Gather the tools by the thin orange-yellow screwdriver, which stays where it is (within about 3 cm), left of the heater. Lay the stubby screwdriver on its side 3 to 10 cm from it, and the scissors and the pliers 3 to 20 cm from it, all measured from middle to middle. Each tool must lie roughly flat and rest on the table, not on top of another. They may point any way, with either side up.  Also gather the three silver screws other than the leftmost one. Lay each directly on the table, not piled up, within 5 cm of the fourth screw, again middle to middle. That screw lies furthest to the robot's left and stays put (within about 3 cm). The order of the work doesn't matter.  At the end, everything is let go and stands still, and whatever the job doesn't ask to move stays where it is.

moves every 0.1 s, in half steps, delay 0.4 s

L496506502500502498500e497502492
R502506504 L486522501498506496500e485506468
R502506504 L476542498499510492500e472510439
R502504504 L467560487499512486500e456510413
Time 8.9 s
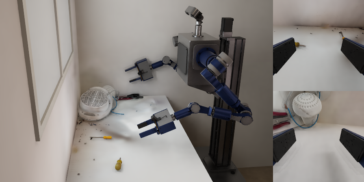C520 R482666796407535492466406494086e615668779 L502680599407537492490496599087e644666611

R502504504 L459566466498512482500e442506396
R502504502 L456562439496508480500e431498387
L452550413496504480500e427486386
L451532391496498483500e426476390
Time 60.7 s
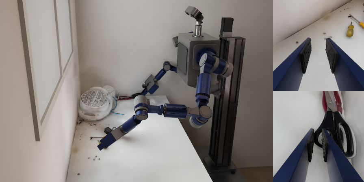C520 R507705785437577506488483598013e624666789 L457680562440569540555500583026e572634550

R558428460500488500490
R558426460500488500490
R534458477500492500490
R509490495
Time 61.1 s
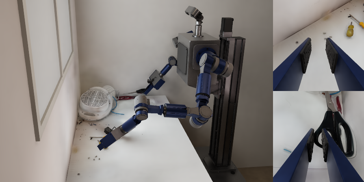C520 R516692778436577502481483597013e630662788 L457680562440569540555500583026e572634550

hold
hold
hold
hold
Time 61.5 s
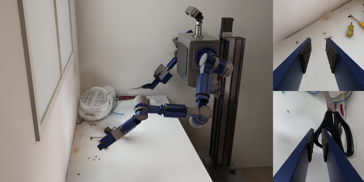C520 R526681771437577497474483595013e635658786 L457680562440569540555500583026e572634550

R497502494498500500490e500500500
R488510475494498499490e490508495
R479520450488496501490e479516492
R469526423484494500490e467524487
R462530398482490498490e450532475
R454530373480486498490e437536468
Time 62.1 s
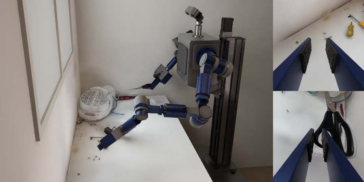C520 R525682771437577496474483595013e634658786 L457680562440569540555500583026e572634550

R452526353478482500490e429536467
R454520335480480500490e423532464
R461514323484476500490e413530461
R468508318486474501490e407524461
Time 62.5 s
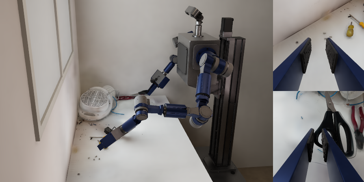C520 R518688753438577483468495595013e626663782 L457680562440569540555500583026e572634550

R476506321492472503490e403518460
R485504326498470504490e401510460
R492506340501472506490e401502460
R496508359507474509490e407496463
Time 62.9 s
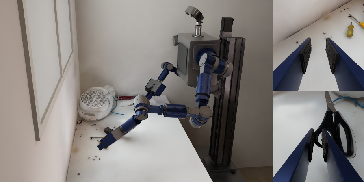C520 R510693718443574464454508588013e610670775 L457680562440569540555500583026e572634550

R496514379511476509490e411490463
R492518401515480512490e417484466
R485522424517484514490e425482470
R481520444517486514490e434480475
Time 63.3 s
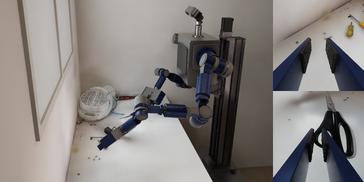C520 R508696682450572452436507577013e590672767 L457680562440569540555500583026e572634550

R480518460515490512490e444480478
R479516472513494511490e457482484
R482512482509496509490e469486487
R489504491506498505490e482492494
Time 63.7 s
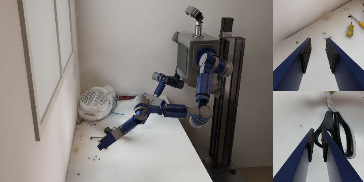C520 R506701663451574454426494567013e573669760 L457680562440569540555500583026e572634550

R494500497e494498497
hold
hold
hold
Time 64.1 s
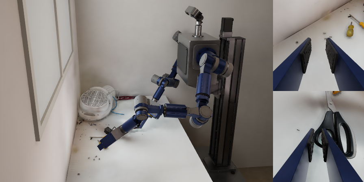C520 R502704658448574458424483563013e565665757 L457680562440569540555500583026e572634550

hold
R500504500
R502506500
R500508500
R500508500
R500504500
R500506500
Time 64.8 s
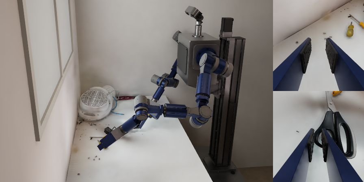C520 R502704658448574458424483563013e564665756 L457680562440569540555500583026e572634550

R500508500
R500508500
R500508500
R498504500
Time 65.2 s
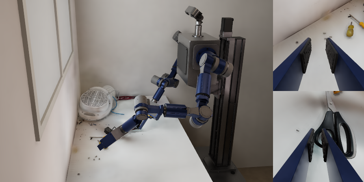C520 R502705658448574458424483563013e564665757 L457680562440569540555500583026e572634550

R498504500
R500506500
R500508500
R500508500
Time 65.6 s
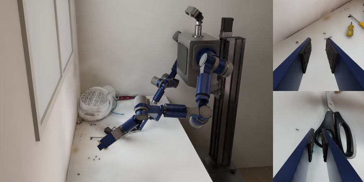C520 R502707658448574458424483563013e565665757 L457680562440569540555500583026e572634550

R500506500
R500506502
R500506502
R500500500
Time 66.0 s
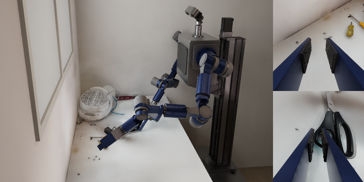C520 R502708657448574458424483563013e565665757 L457680562440569540555500583026e572634550

R500500500
R500500502
R502498502
hold
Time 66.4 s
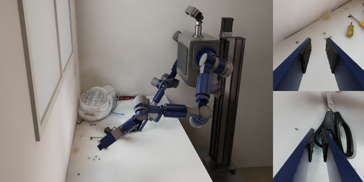C520 R502708657448574457424483563013e565665757 L457680562440569540555500583026e572634550

R500500502500500500514
R500500502500500500511
R500486502
R500472500
R514460505
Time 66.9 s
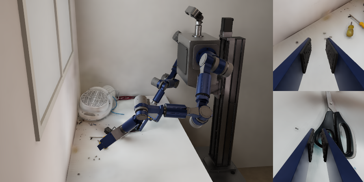C520 R501708658448574458424482563019e565665757 L457680562440569540555500583026e572634550

R525452513
R517472510
R506492503
hold
